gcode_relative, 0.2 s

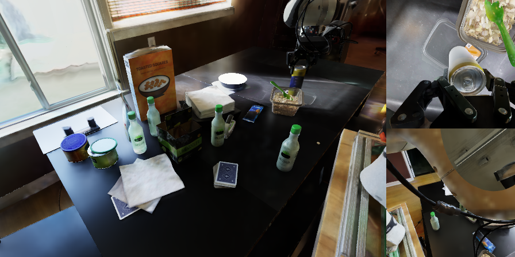R 352 -563 131, -3 -1 -100, 87 49 -4, 58. Camera 202 507 517, 48 -64 -59, -81 -58 -4

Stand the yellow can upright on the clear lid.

G91 G1 X-0.7 Y-0.5 Z-0.3 A0.1 B0.1 C0.1 S18.3
